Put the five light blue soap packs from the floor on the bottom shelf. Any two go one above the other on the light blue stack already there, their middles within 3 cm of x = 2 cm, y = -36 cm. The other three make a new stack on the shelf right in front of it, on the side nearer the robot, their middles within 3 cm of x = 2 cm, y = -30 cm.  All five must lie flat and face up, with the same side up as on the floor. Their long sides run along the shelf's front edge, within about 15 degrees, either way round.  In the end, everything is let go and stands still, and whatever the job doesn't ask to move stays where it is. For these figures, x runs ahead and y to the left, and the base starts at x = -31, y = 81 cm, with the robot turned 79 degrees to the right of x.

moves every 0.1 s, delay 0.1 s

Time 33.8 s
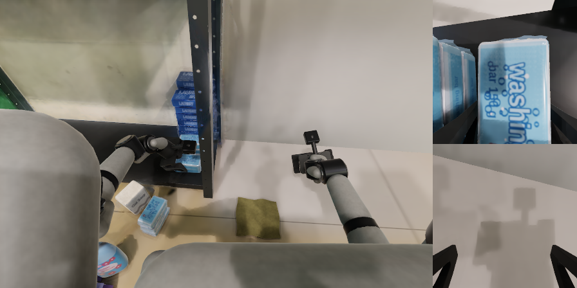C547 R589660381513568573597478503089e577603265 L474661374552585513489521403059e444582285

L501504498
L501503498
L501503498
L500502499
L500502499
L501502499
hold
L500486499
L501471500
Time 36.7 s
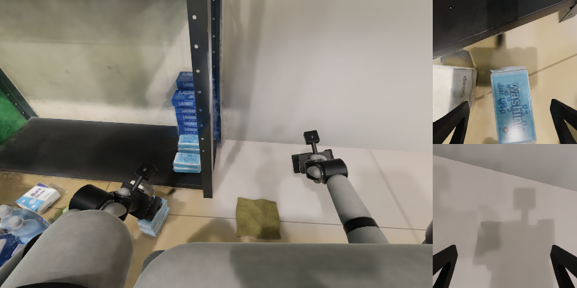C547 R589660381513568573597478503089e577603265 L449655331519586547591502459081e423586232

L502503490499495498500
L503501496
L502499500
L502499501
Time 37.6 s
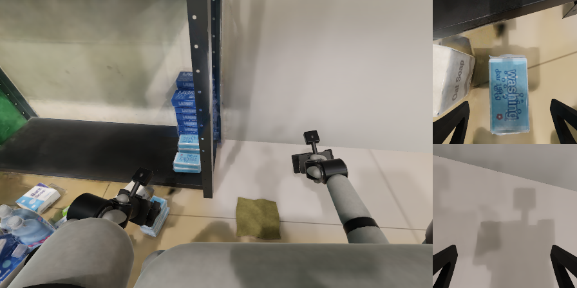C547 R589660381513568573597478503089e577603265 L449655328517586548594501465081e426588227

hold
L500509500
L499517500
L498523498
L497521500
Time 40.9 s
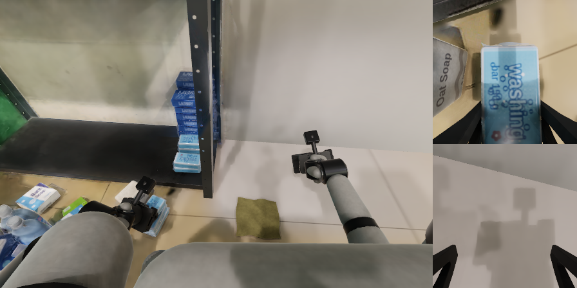C547 R589660381513568573597478503089e577603265 L449665327520587544591500458051e423586232

L512477528505528501490
L509479528505528502490
L508482526504528502490
L510482525504529501490
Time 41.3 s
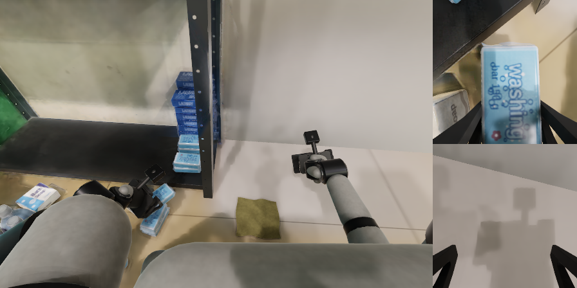C547 R589660381513568573597478503089e577603265 L454658335535586537569503427051e416576243

L509482526505529501490
L510482526505529501490
L513483526505528501490
L515482527505528501490
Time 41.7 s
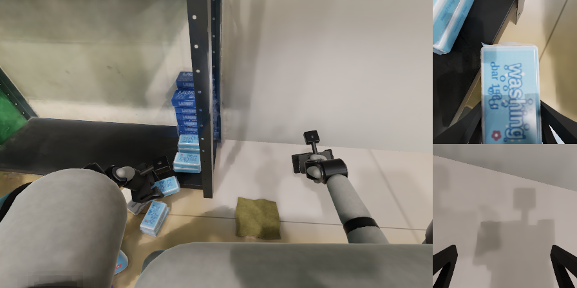C547 R589660381513568573597478503089e577603265 L456654343545586523534507406051e416572252

L516482529504528500490
L517481531504528500490
L520479536504520500490
L523478540503514500490
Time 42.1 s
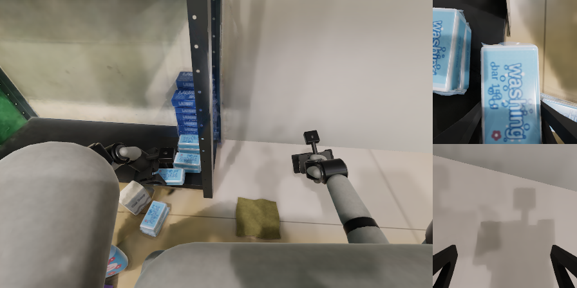C547 R589660381513568573597478503089e577603265 L460649352550586508499510401051e421575264

L524480538502508499490
L523483536502504499490
L521489528
L518493521
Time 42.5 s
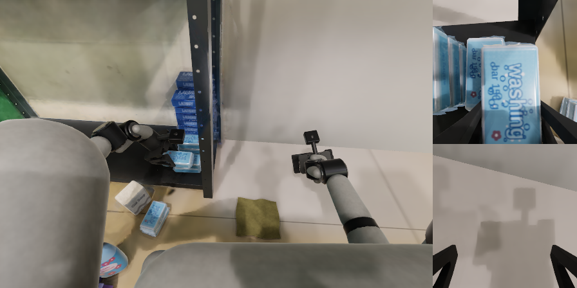C547 R589660381513568573597478503089e577603265 L467644366550586506491512401051e429576275

L513495511
L507496505
L503497501
L502497501
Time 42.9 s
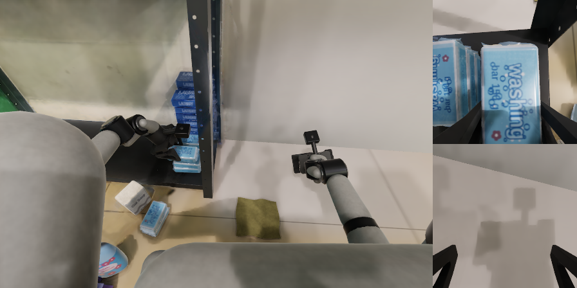C547 R589660381513568573597478503089e577603265 L470643370551586506491512401051e433577279

L503497501
L503497501
L502497501
L501498501
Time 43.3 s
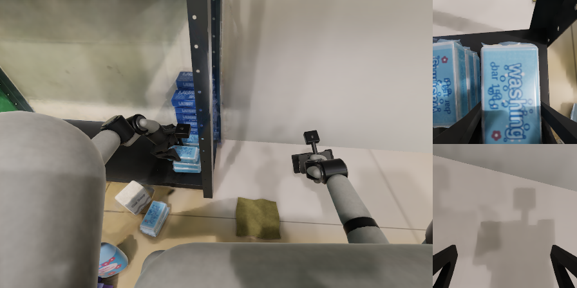C547 R589660381513568573597478503089e577603265 L471643370551586505490512401051e433577280

hold
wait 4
L504506504
L508511508
L507514508
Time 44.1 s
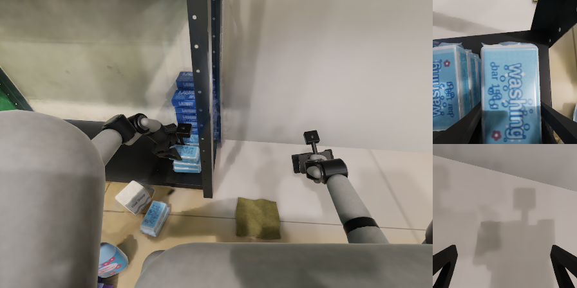C547 R589660381513568573597478503089e577603265 L472643371551586505488513401051e434577281

L505514506
L502512505
L501510504
L499505503501498500514
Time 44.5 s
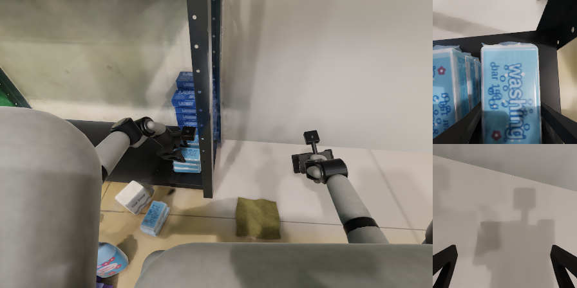C547 R589660381513568573597478503089e577603265 L474648373551586504488512401051e439578284

L498503502501498500509
L498504500500499500508
L498504499
L497504499
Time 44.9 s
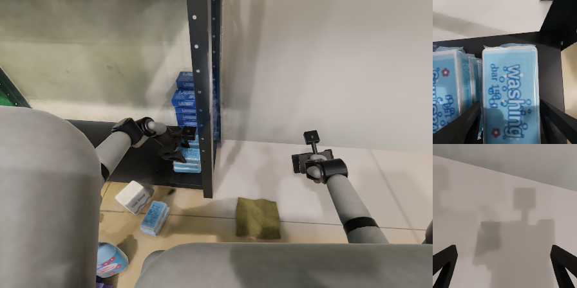C547 R589660381513568573597478503089e577603265 L475648374551586505488513402058e439579284

L497504499
L497504499
L498504499
L499503500
L499501500
hold
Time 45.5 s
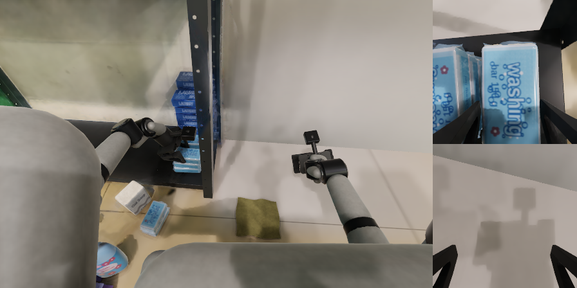C547 R589660381513568573597478503089e577603265 L474648374551586505489513401058e439578284

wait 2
L500485500
L500470500
L494469492498491500500
L487478484496482501500
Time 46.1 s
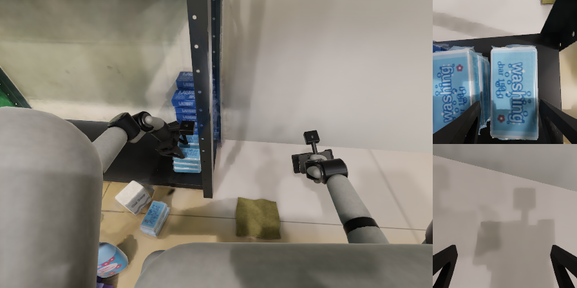C547 R589660381513568573597478503089e577603265 L473640374551586508492514401058e435577282

L482500475495477502500
L480515473493474502500
L483519474493473501500
L486514479495473500500
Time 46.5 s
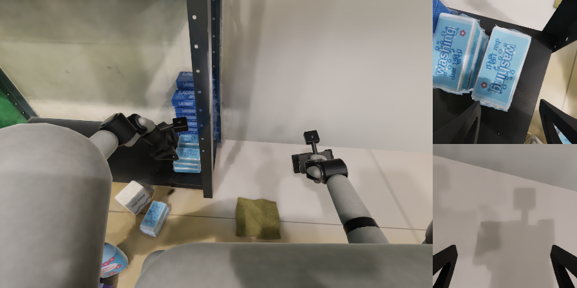C547 R589660381513568573597478503089e577603265 L466638367544588519526508404058e427577271

L489514480496474500506
L490515479495474501506
L491517478494474500507
L493515480495474500505
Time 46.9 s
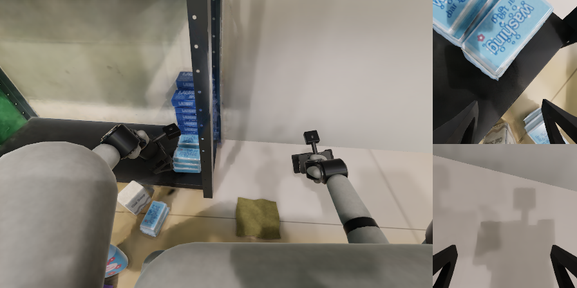C547 R589660381513568573597478503089e577603265 L459643360531590529562504422064e426583263

L495516480495473500507
L497517478495473499505
L496518476496474499507
L496520473496475498506
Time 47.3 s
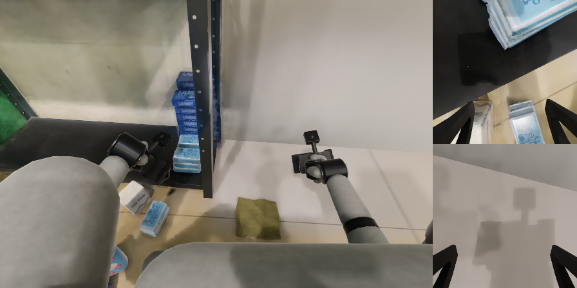C547 R589660381513568573597478503089e577603265 L453648353516593534588503452072e434593257

L495524468497483498509
L494527464498491498507
L495525464498496499500
L498522466
